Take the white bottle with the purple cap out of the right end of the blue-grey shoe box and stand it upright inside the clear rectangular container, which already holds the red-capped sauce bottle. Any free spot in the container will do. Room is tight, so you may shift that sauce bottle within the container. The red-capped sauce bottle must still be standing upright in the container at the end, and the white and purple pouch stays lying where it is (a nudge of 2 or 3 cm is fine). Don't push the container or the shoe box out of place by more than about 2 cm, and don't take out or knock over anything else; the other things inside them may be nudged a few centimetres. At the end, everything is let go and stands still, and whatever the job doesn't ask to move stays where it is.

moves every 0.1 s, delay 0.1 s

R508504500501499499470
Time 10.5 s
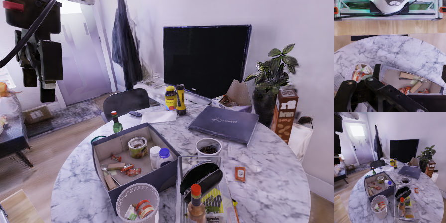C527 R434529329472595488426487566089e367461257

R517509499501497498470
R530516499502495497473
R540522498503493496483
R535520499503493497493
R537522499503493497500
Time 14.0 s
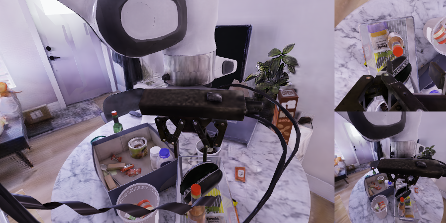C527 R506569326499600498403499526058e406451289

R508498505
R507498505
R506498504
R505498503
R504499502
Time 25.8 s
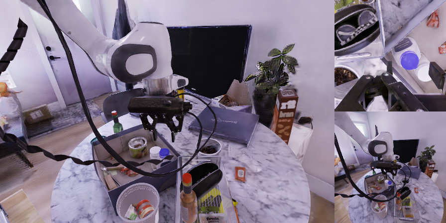C527 R490591373500600499403500523058e414457313

R493506514
R493507514
R494506512
R495504510
R496503507
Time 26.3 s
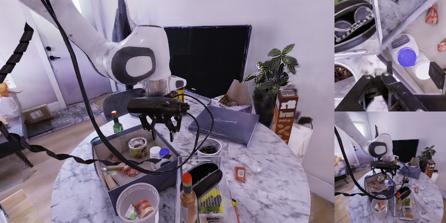C527 R488592375500600499403500523058e414457315

R497502506
R497501506
R497501506
R497501505
R498501504
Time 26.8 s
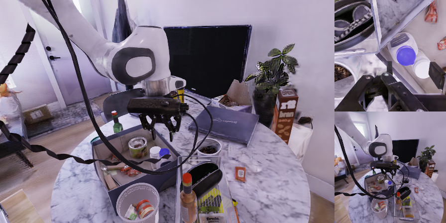C527 R488593377500600500403500525058e414458315

R499501502
hold
hold
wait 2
R500510501500507500500
R500521502500514500500
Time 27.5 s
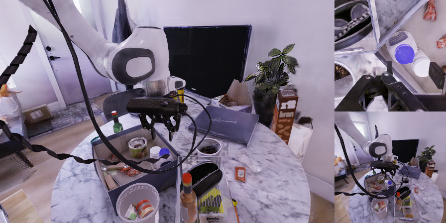C527 R487593377500600500403500526058e415458317

R500529502500518500500
R500532502499517500500
R500529502499514499500
R500521502500510499500
R501516502500506499500
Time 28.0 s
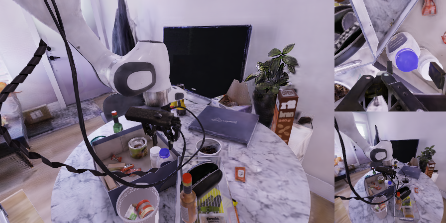C527 R487603378500600500411500545058e417461322

R501512501500503500500
R501510501
R501510501
R501510501
R501511501
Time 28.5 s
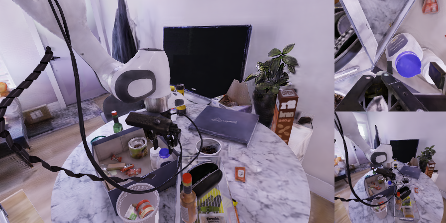C527 R487607378500600499412500548058e418463325

R501509500
R502506500
R502503499
R502501499
hold
